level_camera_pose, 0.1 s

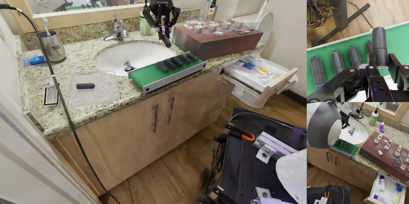R 46 198 534, 15 82 -56, -95 -3 -31, 21. Camera 354, 3 70 71, 100 -4 0
R512549384515582444405497469021

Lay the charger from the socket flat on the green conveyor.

R506557380529577443410500456000
